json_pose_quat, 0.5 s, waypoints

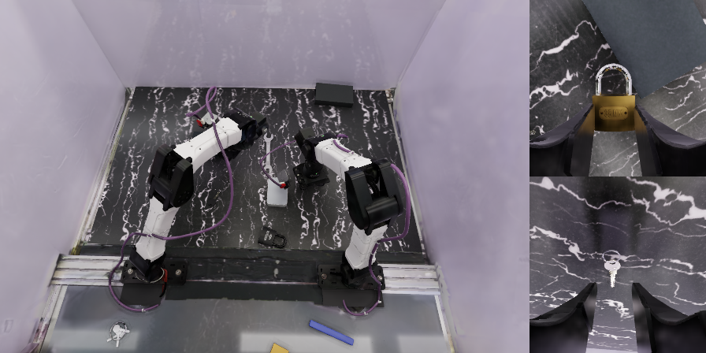R 320 -220 33, 1 -1 -100, 95 32 1, 33. L 394 114 86, 36 58 -73, 85 -53 0, 36. Camera -130 -46 929, 46 1 -89, 2 -100 0
{"right": {"position": [0.320, -0.220, 0.033], "rotation": [0.009, 0.582, 0.813, -0.002], "gripper": 0.033}, "left": {"position": [0.394, 0.114, 0.086], "rotation": [0.179, -0.813, -0.451, -0.322], "gripper": 0.036}}

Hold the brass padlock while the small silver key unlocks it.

{"right": {"position": [0.314, -0.215, 0.033], "rotation": [0.001, 0.577, 0.817, 0.004], "gripper": 0.034}, "left": {"gripper": 0.000}}
